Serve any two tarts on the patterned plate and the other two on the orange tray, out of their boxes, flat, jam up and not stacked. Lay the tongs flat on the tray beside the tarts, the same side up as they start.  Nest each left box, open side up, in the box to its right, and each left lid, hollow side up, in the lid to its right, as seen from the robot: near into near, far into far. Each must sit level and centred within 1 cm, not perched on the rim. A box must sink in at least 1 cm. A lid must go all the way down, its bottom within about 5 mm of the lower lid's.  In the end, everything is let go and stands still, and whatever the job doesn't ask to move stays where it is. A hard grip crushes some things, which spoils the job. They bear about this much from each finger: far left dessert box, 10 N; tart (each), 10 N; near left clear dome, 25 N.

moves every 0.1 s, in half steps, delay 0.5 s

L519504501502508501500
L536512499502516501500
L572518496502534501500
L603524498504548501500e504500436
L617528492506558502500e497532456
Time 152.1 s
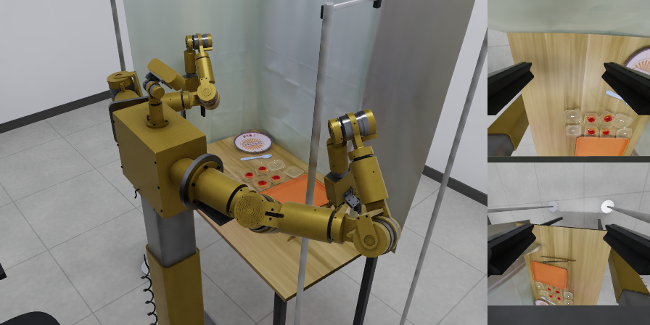C535 R582743517521596518422528444092e587693455 L446775733499600501581500558091e470724687

L626526483504560501500
L614530479508560503500
L610534469508562503500
L602534455510562503500
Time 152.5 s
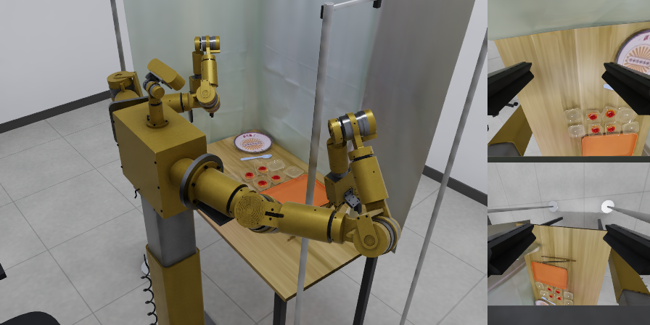C535 R582743517522596518422528444092e587693455 L458777734499600505591499542091e470725681

L597534442509562501500
L588534430510560500500
L585528421510558497500
L575528411508556499500
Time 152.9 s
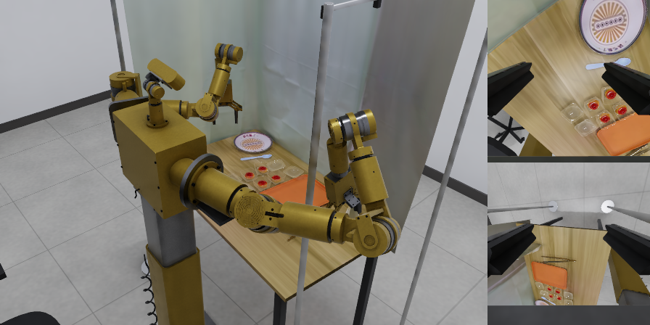C535 R582743517521596518422528444092e587693455 L486781731504599510600496497091e469734677

L565528404508552499500
L558528404510548497500
L552526402507546498500
L533520430504532498500
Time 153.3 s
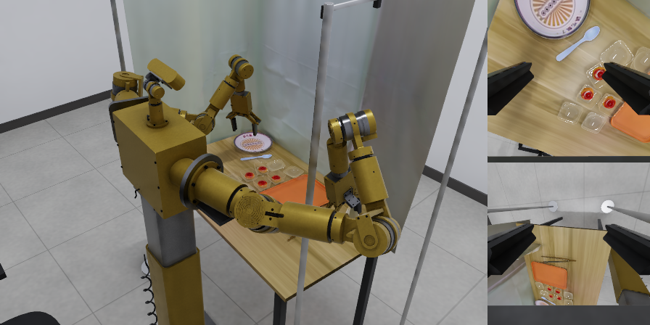C535 R582743517521596518422528444092e587693455 L509786717512598515587497451091e465743677

L521514458503520500500
L507510480502510501500
L497506498
L494506501
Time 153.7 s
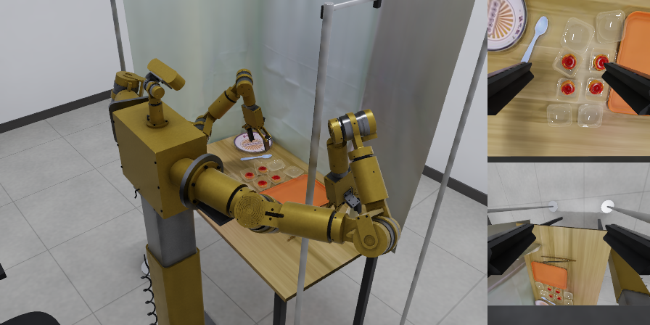C535 R582743517521596518422528444092e587693455 L525790696520597515562499421091e462748676

L494504501
L496504499
L497504500
L497504500
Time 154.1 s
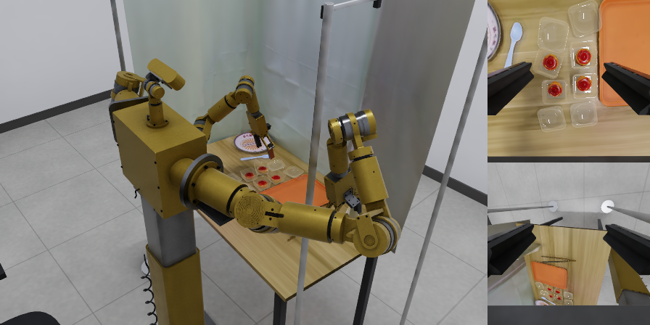C535 R582743517521596518422528444092e587693455 L530792687523596514550501414091e461749675

hold
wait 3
L499504509496490502460
L495508516495480504460
L493518527490462507460
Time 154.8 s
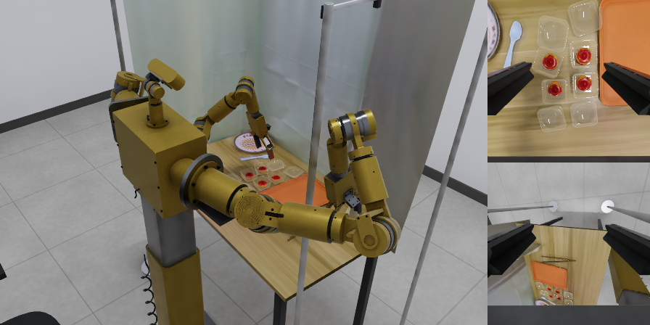C535 R582743517521596518422528444092e587693455 L530793687523596514550500413091e461749675

L491528533485450511464e511474540
L490534537482444514480e512466548
L488534551484442515492
L486548539485446514500
L490560535486450512500
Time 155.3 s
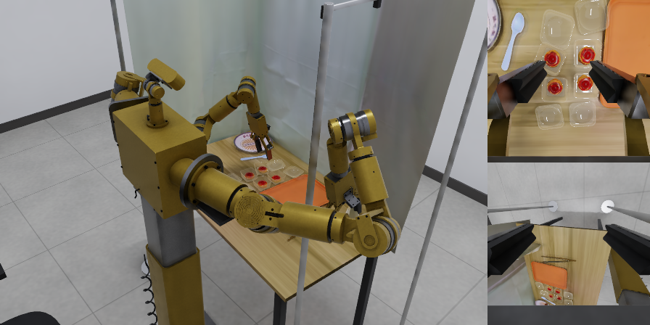C535 R582743517521596518422528444092e587693455 L528795689519597513560499420053e462748676

L492554521491472509500
L490544510496492505500
L498524503
L497510500
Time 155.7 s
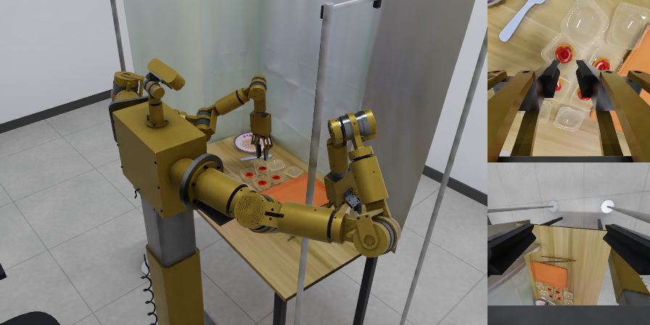C535 R582743517521596518422528444092e587693455 L526803697505600505588498452024e464743683

hold
hold
hold
L504502498500504497483
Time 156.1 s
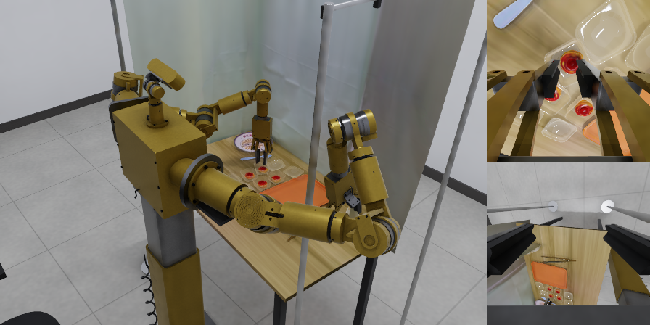C535 R582743517521596518422528444092e587693455 L525813701500600500595500469024e464742687

L508506496501506496483
L508510496500506497491
L505510496498506496500
L504506498498504496500
L504508498500504497500e494506515
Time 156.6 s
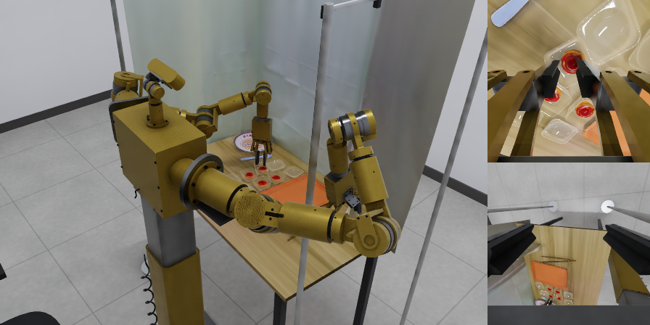C535 R582743517521596518422528444092e587693455 L525813701501600500595500469020e464743687

L506508499500504497500e493504517
L502510507501504498500
L503508500
L504506498498502499500
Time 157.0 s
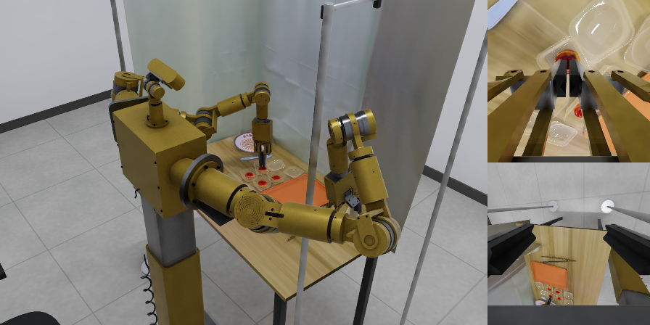C535 R582743517521596518422528444092e587693455 L527815700504600499593496465003e463745687

L503506500498504499500
L503506500
L501506498498502499500e494506515
L502504497500502497506e493504517
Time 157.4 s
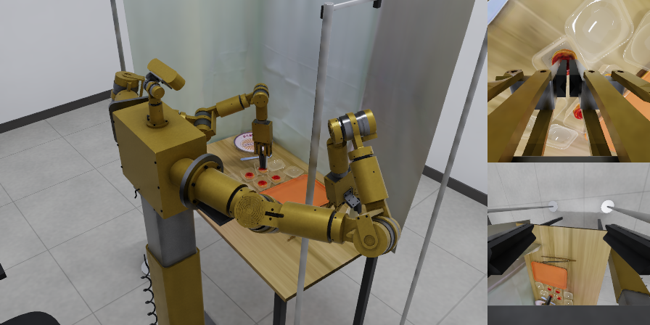C535 R582743517521596518422528444092e587693455 L528816700506600499592494462003e462746688

L500504507503500500506
L502504501502500501505
hold
hold
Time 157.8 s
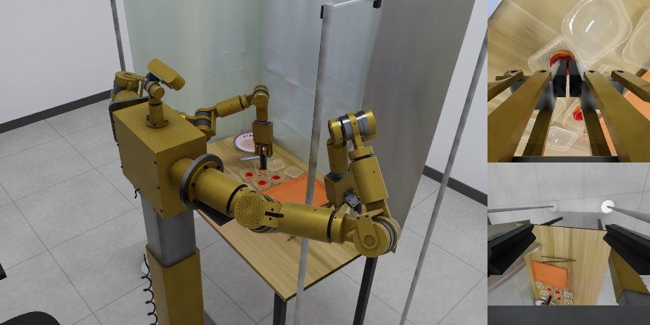C535 R582743517521596518422528444092e587693455 L529817699506600498591493460003e461747689

hold
hold
hold
L501502498500500500506
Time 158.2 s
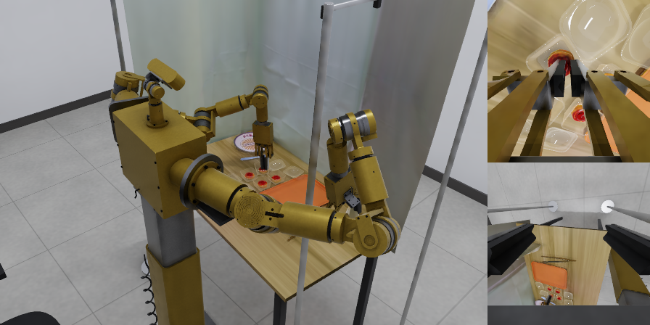C535 R582743517521596518422528444092e587693455 L530818699507600498591493459007e461747691

L501500498500500500505
L501500498500500500508
L503502500500500500507e499492514
L501502498499500502506e499494514
L498500506
hold
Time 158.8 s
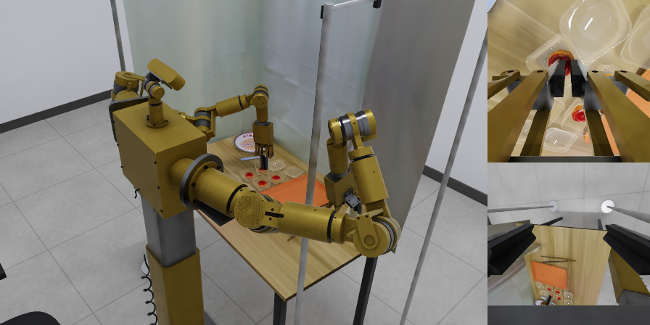C535 R582743517521596518422528444092e587693455 L530818699507600498591493459008e461746691

hold
hold
hold
hold
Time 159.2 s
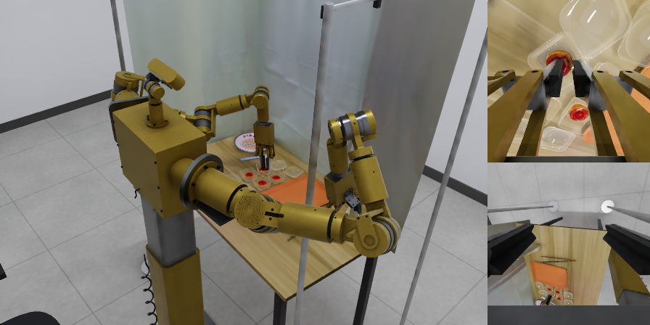C535 R582743517521596518422528444092e587693455 L531818698507600498591493459014e461745692

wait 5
L501488498
L503476500
L494484505504514505500
L483494513508528513500
L487500511506528509507
L496504505502524501507
L499512504500512500518
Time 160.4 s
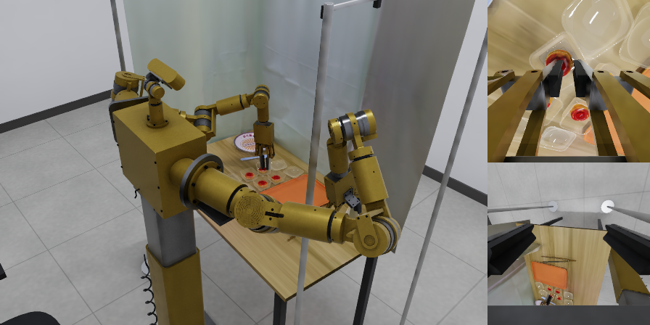C535 R582743517521596518422528444092e587693455 L530817698506600498591493459014e461744692

L500516503500502500515
L500514500500524500510
L498514499500546500500
L500512497500480500500
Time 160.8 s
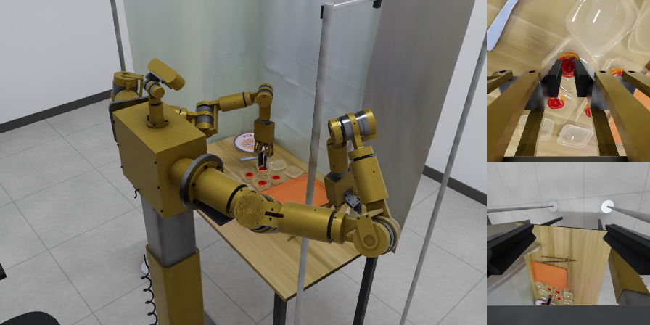C535 R582743517521596518422528444092e587693455 L528816700500600501582500443018e463739691

L500510497500412500500
L502502497500492500500e500496503
L504494498500586500500
L500500507502508501500
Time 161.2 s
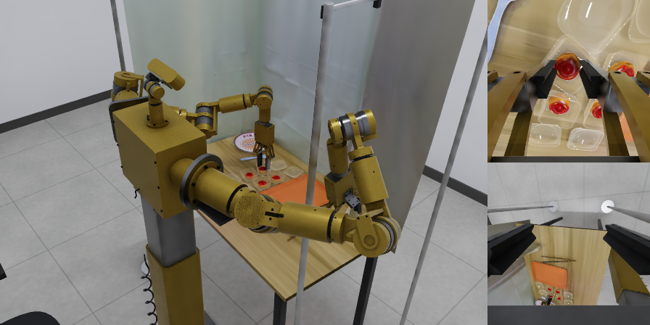C535 R582743517521596518422528444092e587693455 L528819700501600501572500430034e463741691

L498510503500414500500
L500504497500490500500
L502498497500586500500
L502502501500510500500
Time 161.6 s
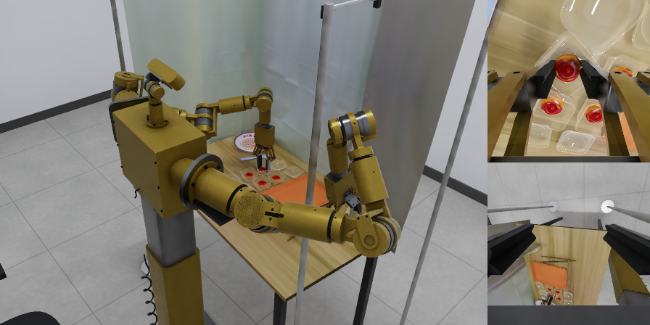C535 R582743517521596518422528444092e587693455 L528820699501600500576500435034e462741691

L499508502500414500500
L500504497500468500500
L500502497500540500500
L500500500500528500500
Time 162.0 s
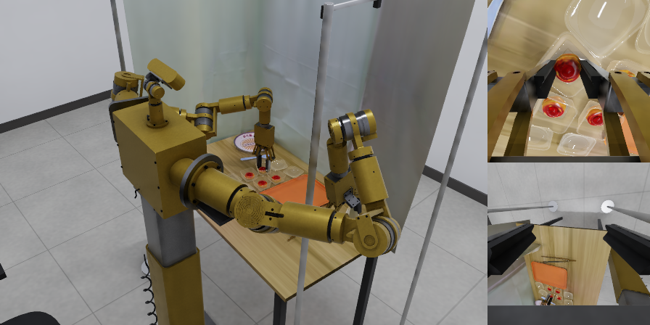C535 R582743517521596518422528444092e587693455 L528821700500600501576500436034e462741692

hold
hold
hold
L500500500500500500495
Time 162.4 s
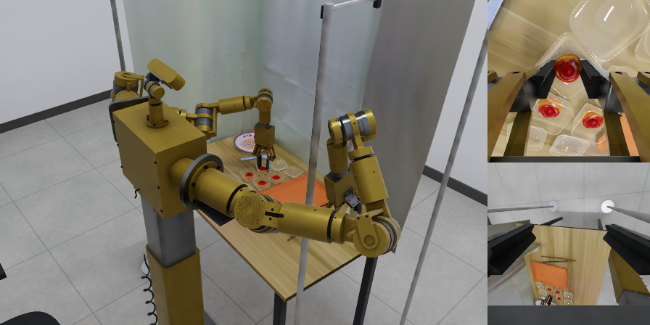C535 R582743517521596518422528444092e587693455 L528821701501600501584500446035e462741692

L500500500500500500495
L500500500500500500495
L500500500500500500507
hold
L500488500
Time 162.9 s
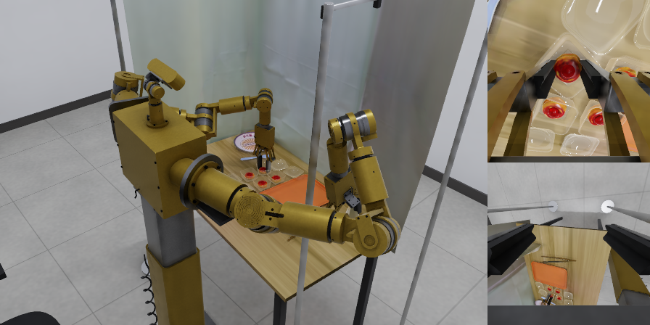C535 R582743517521596518422528444092e587693455 L528821700501600501580500440035e462742692

L500476500
L501460498
L503444500
L506452499
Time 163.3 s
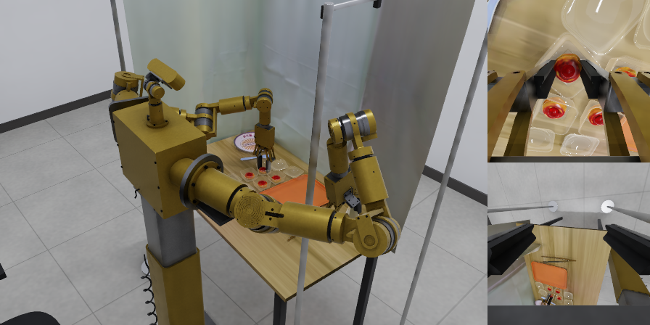C535 R582743517521596518422528444092e587693455 L528821700501600501580500440034e462741692

L506468499
L503484500
L501494498
hold
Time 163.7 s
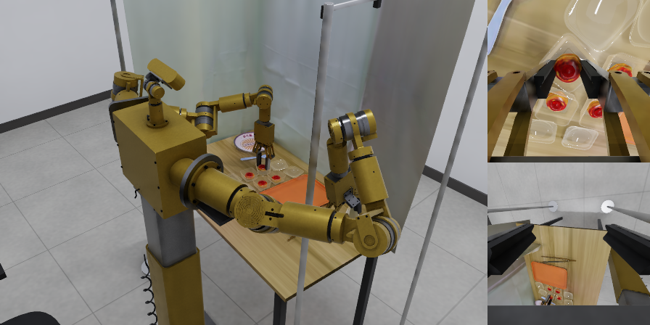C535 R582743517521596518422528444092e587693455 L527816700500600501580501440034e463739692

hold
hold
hold
L499494519
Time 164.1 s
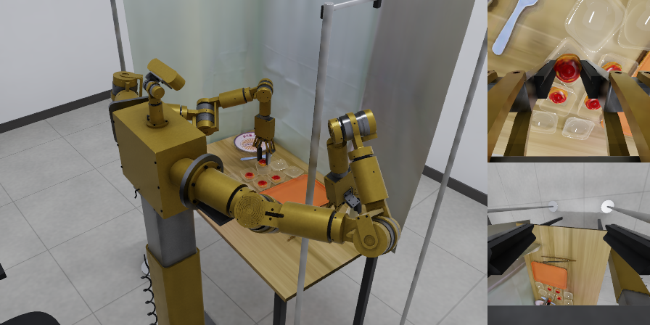C535 R582743517521596518422528443092e587693455 L528810700500600501580500440035e464736692

L496490536
L493488571501512498500
L494490600504522495500
L488498618505528494500
L484506624505534494500
L483506629505534494500
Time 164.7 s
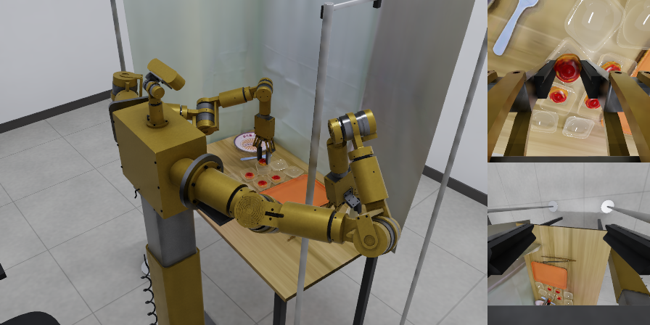C535 R582743517521596518422528443092e587693455 L528809702501600501580500440035e464736694

L482504626506534495500
L484506624506532495500
L483508621504532495500
L483532581502518497500
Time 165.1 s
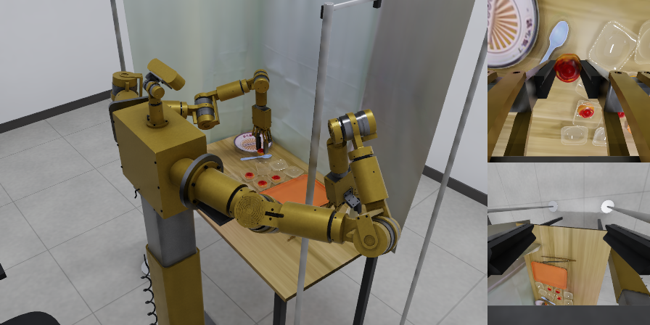C535 R582743517521596518422528443092e587693455 L526808722505600503566499425034e460735704

L488556543503506500500
L493552512e501518491
L497534498
L503518490
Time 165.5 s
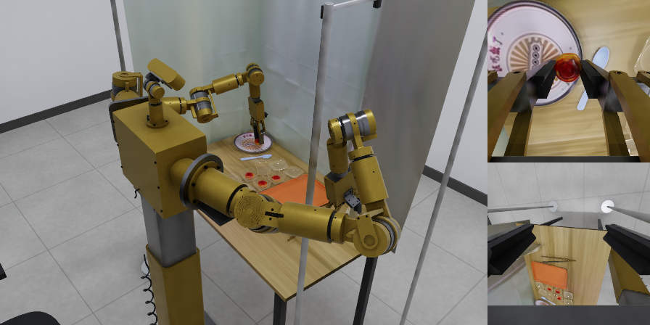C535 R582743517521596518422528443092e587693455 L524810748510599504541500409034e455734716

L500504497
hold
hold
hold
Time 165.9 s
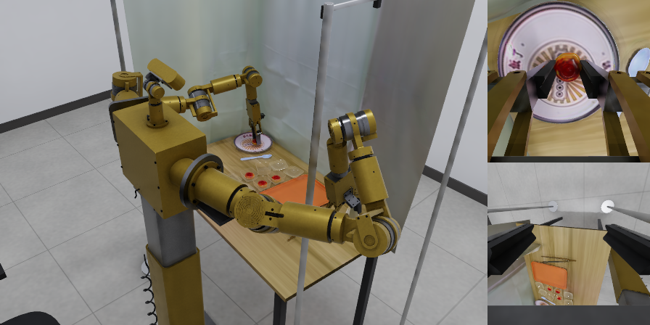C535 R582743517521596518422528443092e587693455 L522818757511599506536501407034e453734719

L501500498500500500514
L500500500500500500513
L500500500500500500509
hold
hold
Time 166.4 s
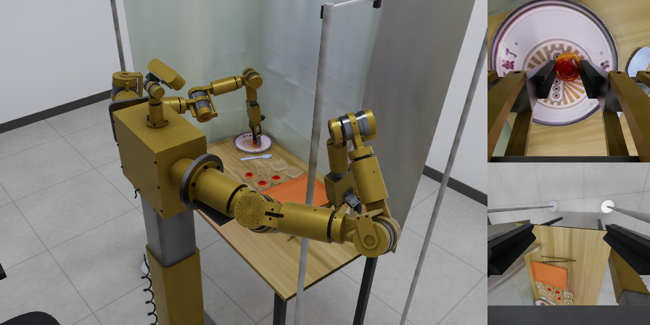C535 R582743517521596518422528443092e587693455 L522819757511599505536501407034e454735718

hold
L500480500
L498462499498500499500
L493442472498506499495
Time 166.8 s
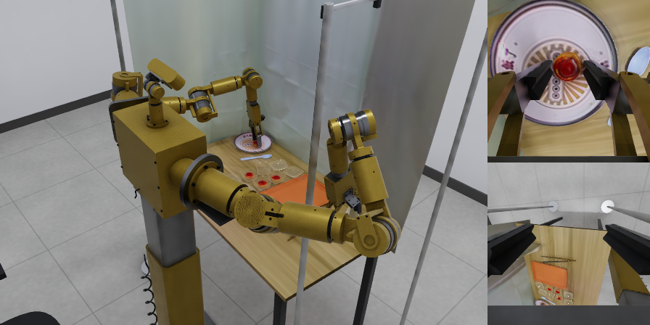C535 R582743517521596518422528443092e587693455 L522819756511599505536501407045e453735718

L486428445499512502495
L486456413500522503495
L484488389501530506495
L482502375500532507495
L484500377498530506495
L485500375499532504495e516542435
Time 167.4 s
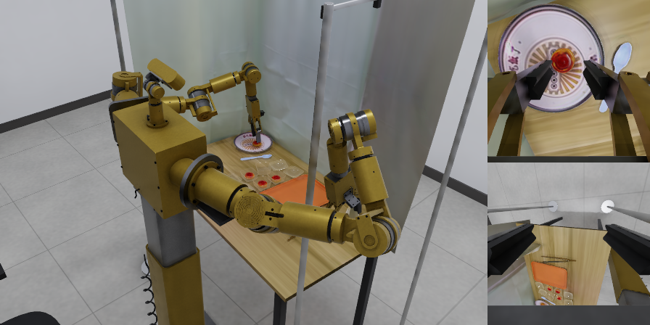C535 R582743517521596518422528443092e587693455 L520810752511599504533500405043e453736718

L485500375499532504495e517536426
L487500369498532506495
L485498371498532506495
L486514386499528504495
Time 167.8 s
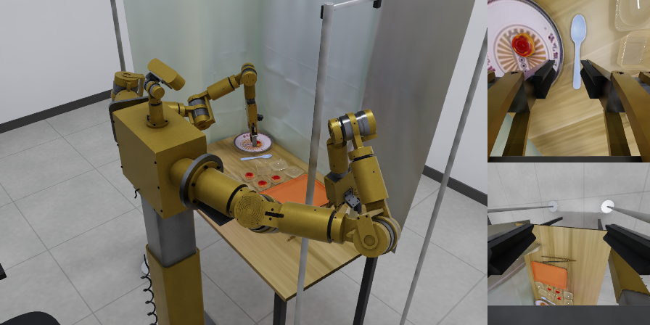C535 R582743517521596518422528443092e587693455 L516806729507600502513501401036e453744712

L489530400499526504500
L491540441500514503500
L499540484e484520508
L497524500e489508519
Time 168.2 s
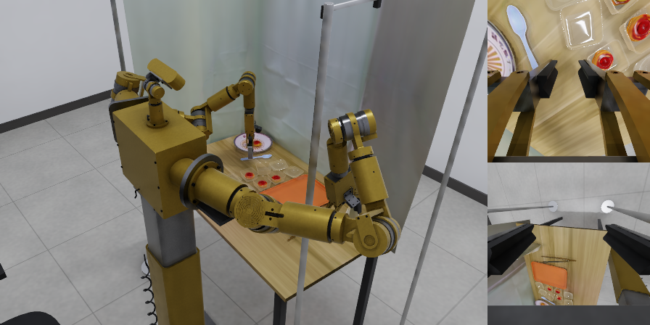C535 R582743517521596518422528443092e587693455 L512805704503600501490501400029e456750699

L496508509
hold
hold
hold
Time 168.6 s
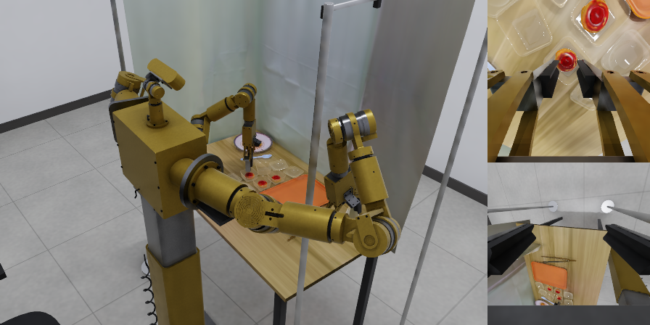C535 R582743517521596518422528443092e587693455 L511811687501600500476500403026e456755690

L500512500
L502524501
L499526502499500502509
L497520500499500502509
L498514499500524500507
L500510497500548500500e494496525
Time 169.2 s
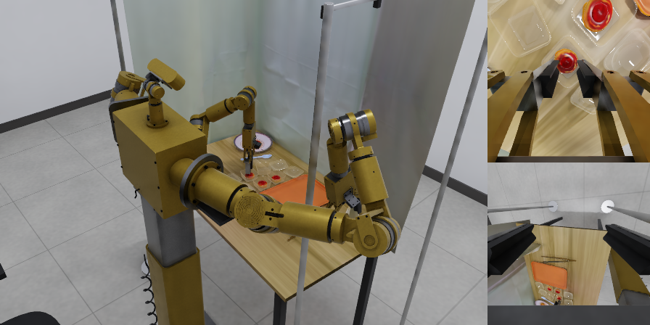C535 R582743517521596518422528443092e587693455 L511813687501600501476501403026e455756692

L498508499500480500500e497502508
L497508508502410501500
L500504497500492500500
L504498495498586499500
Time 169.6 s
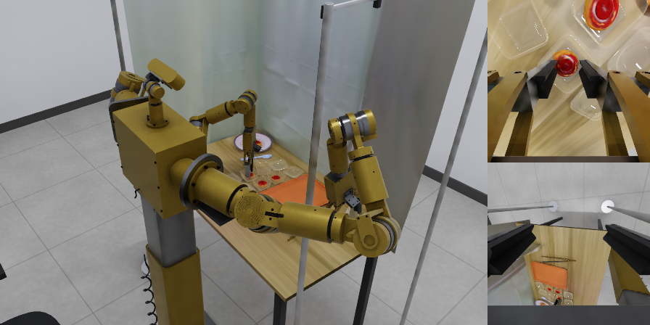C535 R582743517521596518422528443092e587693455 L511818687500600500472500404033e454758692

L502502501500508500500
L496508505502414501500
L499504494500492500500
L504498495500584500500
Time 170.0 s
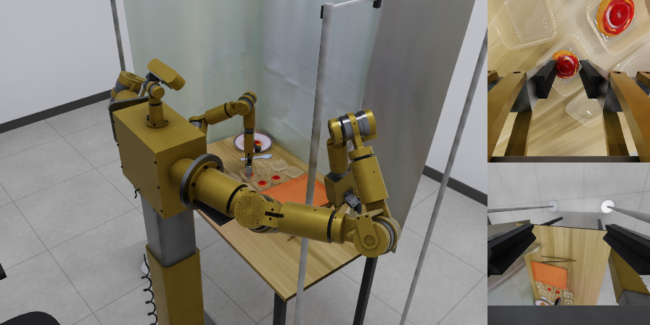C535 R582743517521596518422528443092e587693455 L511819687500600500486500401034e453758693

L500502503500510500500
L496508505500416500500
L499504494500492500500
L502498494500584500500
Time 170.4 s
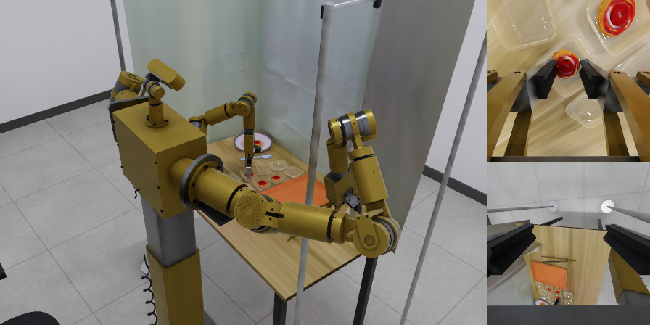C535 R582743517521596518422528443092e587693455 L511820687501600501486501401034e453759693

L500502503500508500500
L496508505499416502500
L498506499499470502500
L504500495500538500500e500498500
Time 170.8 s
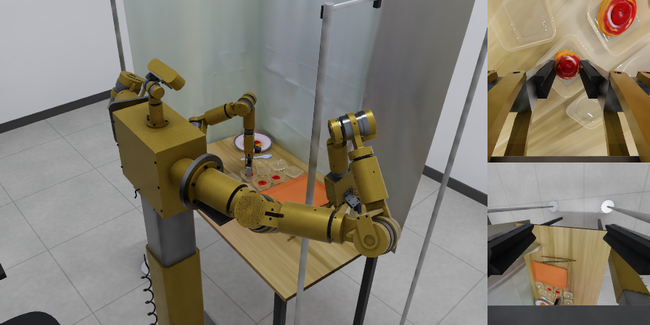C535 R582743517521596518422528443092e587693455 L511820687501600501486501401034e452759693

L503498502501526498500
hold
hold
hold
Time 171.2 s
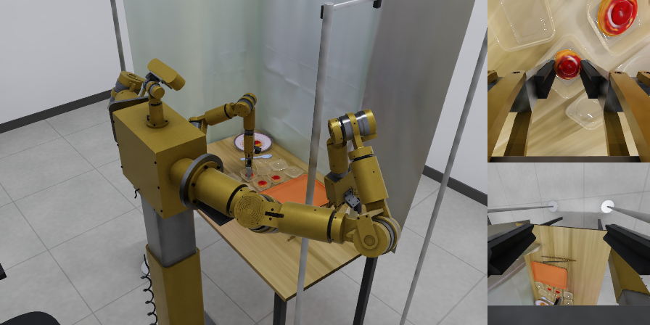C535 R582743517521596518422528443092e587693455 L511821688501600500490500401034e452759693

hold
L500500500500500500495
L500500500500500500495
hold
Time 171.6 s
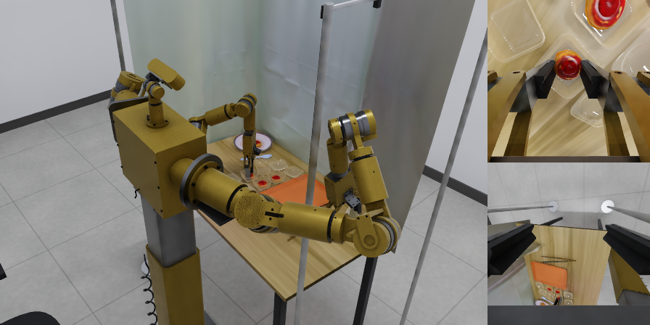C535 R582743517521596518422528443092e587693455 L511821687501600500475500403034e452759693

L500500500500500500507
hold
L498490499
L500478497
L502460497
L503446500
L504454501
L506466499e510476517
